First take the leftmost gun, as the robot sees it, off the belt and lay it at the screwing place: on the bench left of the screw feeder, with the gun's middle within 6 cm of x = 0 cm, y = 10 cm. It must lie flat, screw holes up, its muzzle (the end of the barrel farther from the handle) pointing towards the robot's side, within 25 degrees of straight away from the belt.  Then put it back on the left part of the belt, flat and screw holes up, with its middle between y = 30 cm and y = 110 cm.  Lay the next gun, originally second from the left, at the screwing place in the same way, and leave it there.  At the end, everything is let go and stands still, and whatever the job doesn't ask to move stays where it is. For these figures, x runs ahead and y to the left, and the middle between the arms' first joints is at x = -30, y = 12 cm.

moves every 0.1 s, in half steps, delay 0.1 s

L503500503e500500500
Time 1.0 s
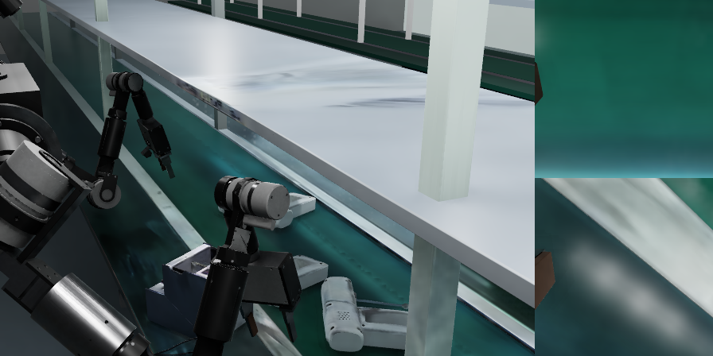C520 R499671509524596511586483452074e467668455 L423669732527596510461501592074e379671696

L510502517502496501500e505496498
L522504535506490501500e509494495
L531506550511486500500e513492495
L538508564514482502500e516488494
L540508578517480505500e520484493
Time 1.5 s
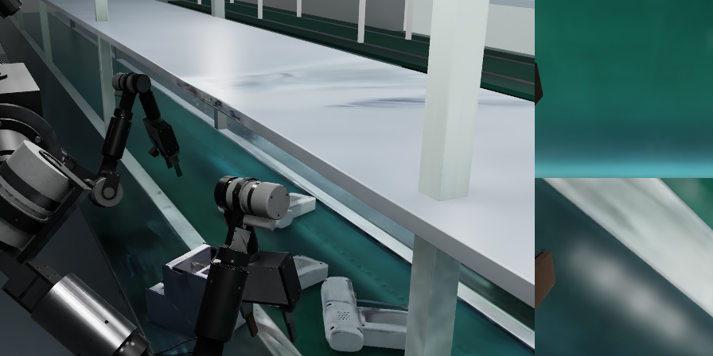C520 R499671509524596511586483452074e467668455 L430671744524595521451493587074e381669695

L540508589521480507500e525480493
L541508598527480509500e526478490
L539504602530482511500e527476488
L538498603536486513500e528474486
L541490602539492517500e530474487
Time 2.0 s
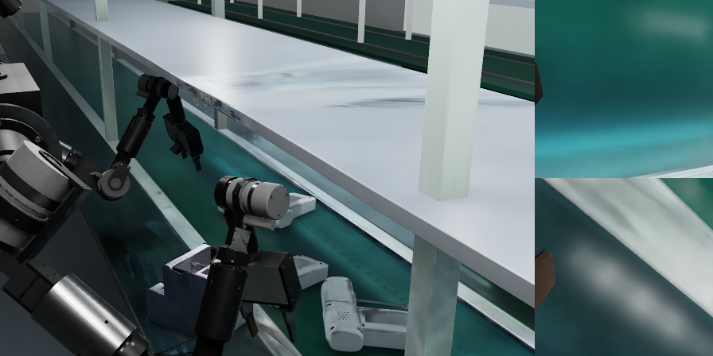C520 R499671509524596511586483452074e467668455 L440672772510586550439466571074e388663692

L548480597542496518500e530470487
L555468589546502520500e529470484
L566458579548510521500e529470484
L582448563550518521500e527468483
L598442544549524523500e527468483
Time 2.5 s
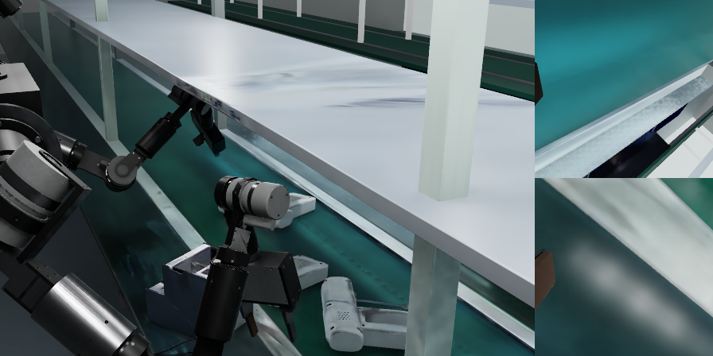C520 R499671509524596511586483452074e467668455 L457662795500556583453427549074e395655688

L614438523547528522500e526466485
L627436502545532522500e526466485
L639438481541536520500e524468484
L643444461540540519500e520472485
L638452446536540518500e517476486
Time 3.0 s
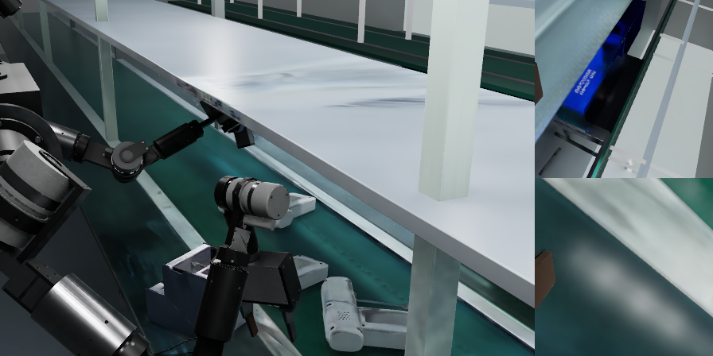C520 R499671509524596511586483452074e467668455 L492645794523519596482404523074e402647684

L631462434530538515500e514476487
L620470429527536514500e514478488
L602478430521532511500e511482490
L581484437518526510500e508486491
L557490453512520507500e505490493
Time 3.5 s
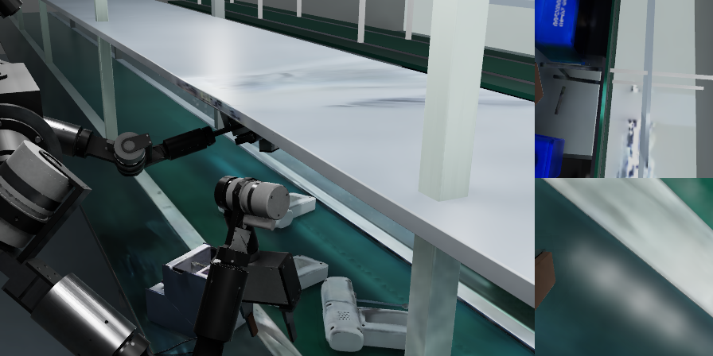C520 R499671509524596511586483452074e467668455 L522638776551501586498400502074e405642681

L532496472506512502500e502496496
L509498489e501498498
hold
hold
hold
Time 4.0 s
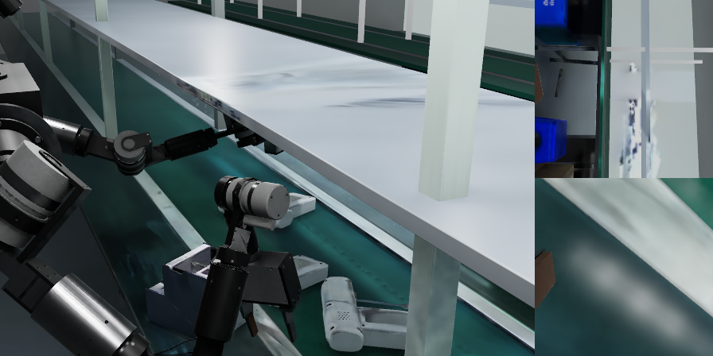C520 R499671509524596511586483452074e467668455 L526637773555499583499400500074e405642681

hold
L503488503507502503500e500500504
L509458508528506512500e498502514
L520424509553512523500e493508525
L531404498576516535500e491512535
L538404482593518547500e486514542
L544422462604518558500e483518545
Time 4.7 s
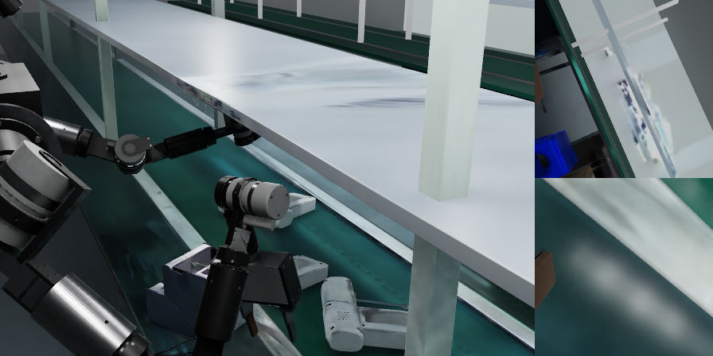C520 R499671509524596511586483452074e467668455 L533617771570472566521420444074e403643688

L546456448608516564500e481518549
L543498445608512568500e479518548
L534536451603508568500e478516545
L521560466595506563500e480514541
L512566483579504554500e481512540
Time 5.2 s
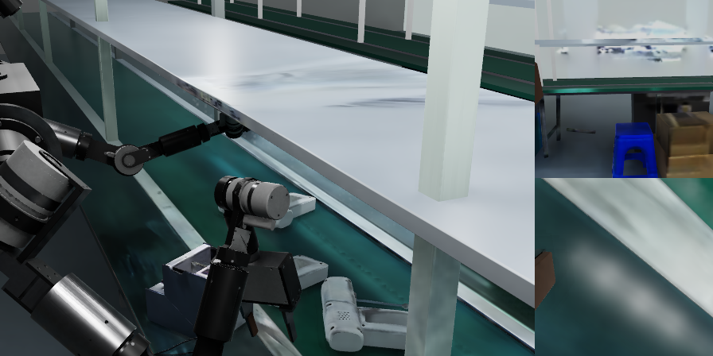C520 R499671509524596511586483452074e467668455 L544618757594479528532522408074e399647698

L503562497558502542500e485508530
L499538502533500525500e491506516
L497514501511500509500e496502505
hold
hold
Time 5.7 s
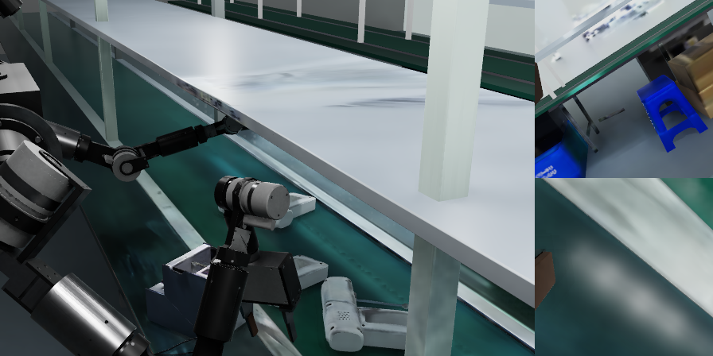C520 R499671509524596511586483452074e467668455 L544627757597492522523553418074e396649704

hold
hold
L502500494504502502500e501498503
L513500475508506506500e503494503
L522500449513510514500e507486503
L529504423524516521500e510480502
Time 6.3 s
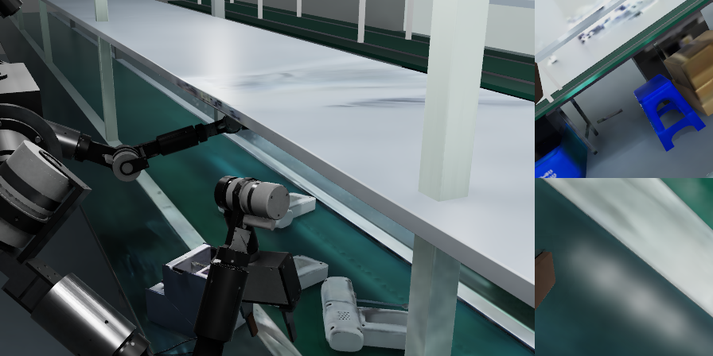C520 R499671509524596511586483452074e467668455 L547628751598497518516559421074e397647704

L532506400530522526500e514474502
L530512384537526531500e517468501
L521522374544530534500e520464500
L510534369549534538500e520460500
L495544369554536543500e520456498
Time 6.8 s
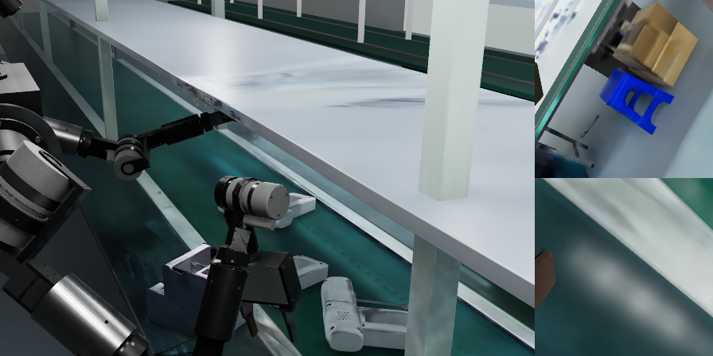C520 R499671509524596511586483452074e467668455 L553635719596526496475583449074e401639704

L478552379555538543500e521456496
L460560391560540543500e519456495
L444564408561542546500e518456494
L430564429561542546500e518454493
L420558453559540545500e517456492
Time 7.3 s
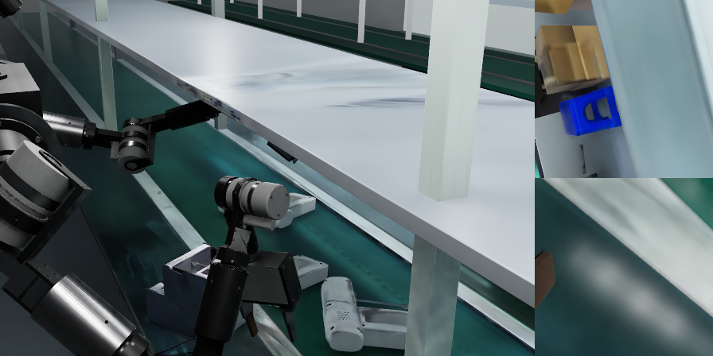C520 R499671509524596511586483452074e467668455 L540653693571570490432572514074e406627703

L412554473556536546500e516458489
L411542490551532544500e514460488
L414532502545530541500e511464490
L419522511540526539500e511468490
L428512517535522535500e508472491
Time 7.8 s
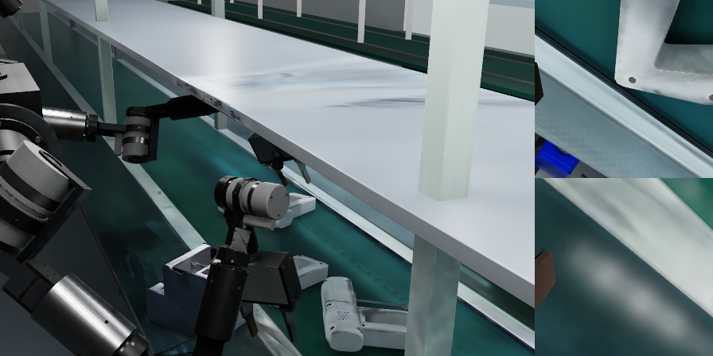C520 R499671509524596511586483452074e467668455 L515664691536593512423522560074e409618700

L441506516528516527500e506478492
L457502514518512519500e504486495
L477498508510508511500e502490496
L492498503505502504500e502492494
hold
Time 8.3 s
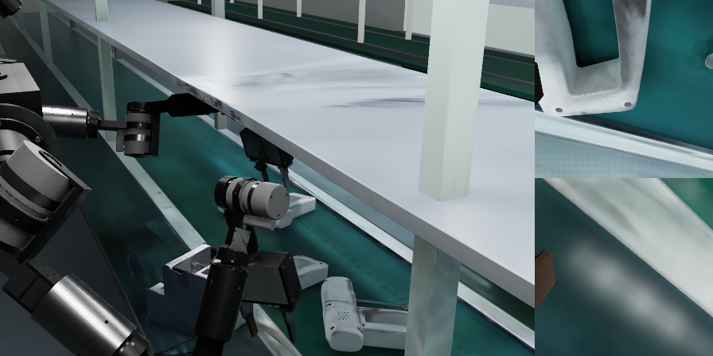C520 R499671509524596511586483452074e467668455 L506665694523594524428500569074e410614699

hold
hold
hold
L501512498499500502475
L501524498500500500475
L499528497500500500490
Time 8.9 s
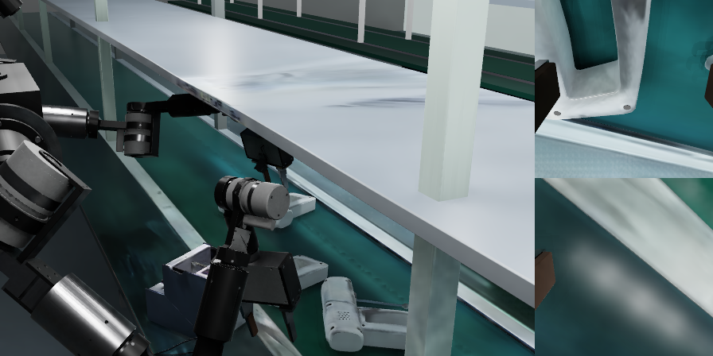C520 R499671509524596511586483452074e467668455 L506667693523594524428500569052e410615699

L498530499
L498530499
L498520499
L498520499e499500506
L500526500e497500507
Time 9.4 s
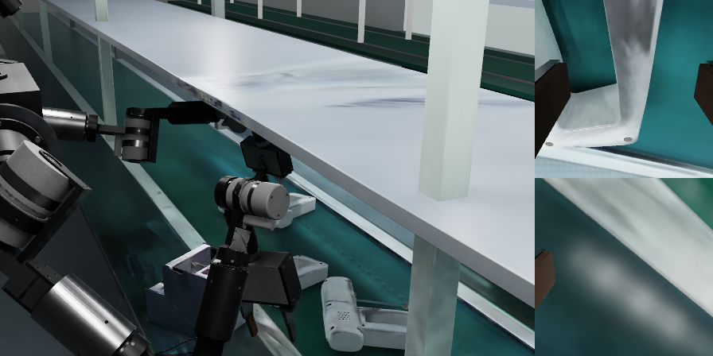C520 R499671509524596511586483452074e467668455 L506674693523594524428500569051e410619699

L501526503
L500528500
L498526499
L498524499
L500516500
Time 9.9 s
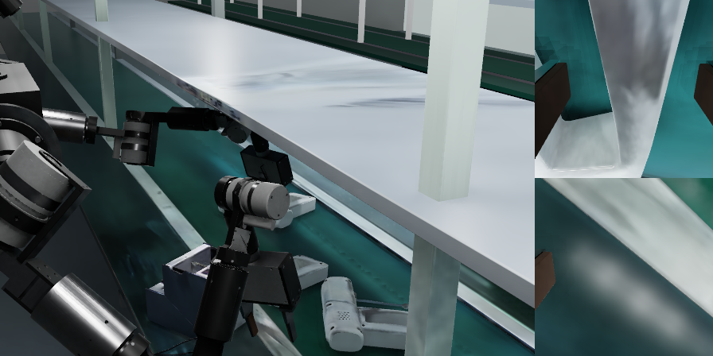C520 R499671509524596511586483452074e467668455 L506681693523594524428500569051e409620699

L500506500500500500460
L500500500500500500460
L500500500500500500470
L500500500500500500479
L500500500500500500480
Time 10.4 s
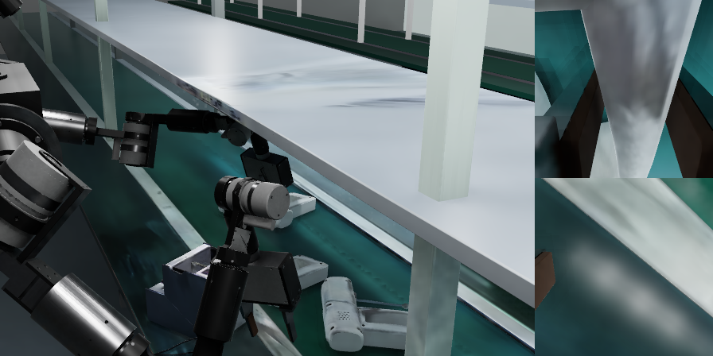C520 R499671509524596511586483452074e467668455 L506681693523594524428500569021e409621699

L500500500500500500480
L500488500
L500476500
L500472500
L500472500e503474512
L502470501e504472511
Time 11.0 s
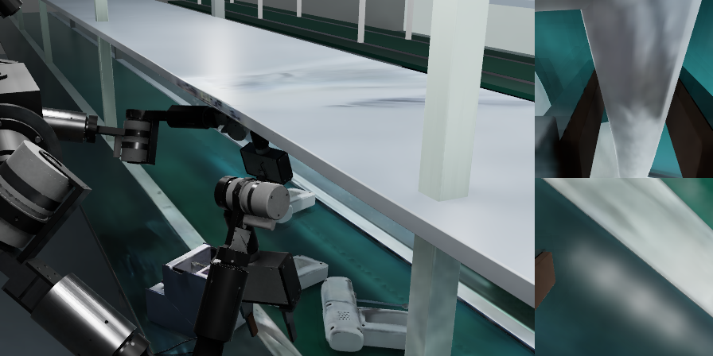C520 R499671509524596511586483452074e467668455 L505676693522595524428500569021e409618700

L501468503
L500476500
L502490501
hold
hold
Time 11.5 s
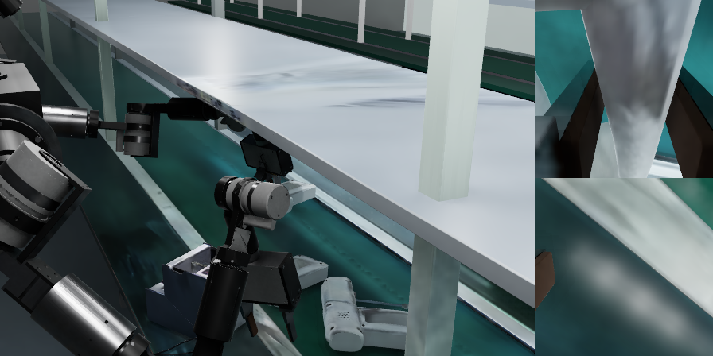C520 R499671509524596511586483452074e467668455 L506672693523594524427500569021e410614701

hold
L494498498500498500490e500498500
L484496491501492503490e500496500
L471494486504486506490e502492496
L457488479506482507490e503490497
L444486478510478507490e501490503
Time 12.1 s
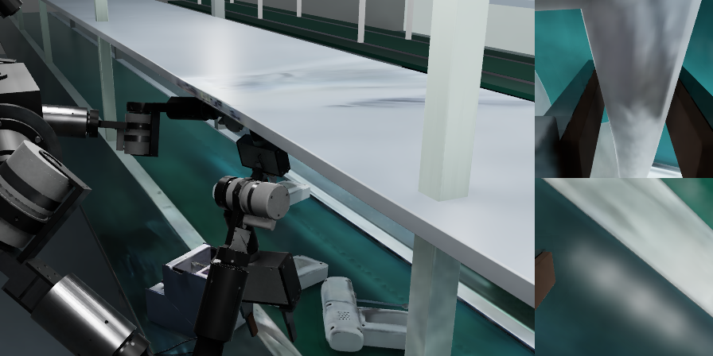C520 R499671509524596511586483452074e467668455 L499670690516595528421495561021e410613700

L433486480515474506490e502488501
L425482483517470507490e503486499
L420480489521468507490e503484497
L415476494526470505490e503484499
L417474501530472502490e502484501
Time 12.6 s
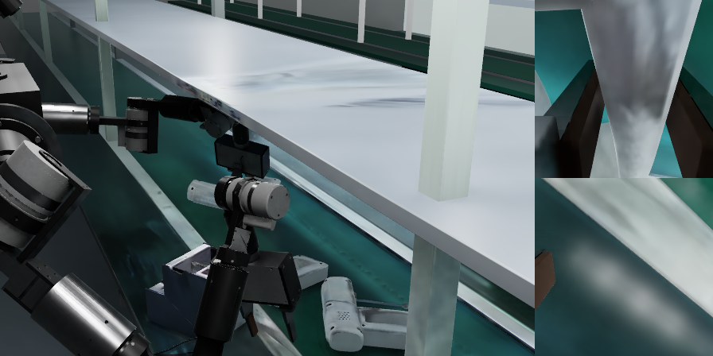C520 R499671509524596511586483452074e467668455 L478665687499588548408481534021e411609700

L421472505531474498490e502486501
L429472509529476497490e503486499
L439472511528480497490e503488499
L450474511526484496490e503490499
L464480508519488495490e500492500
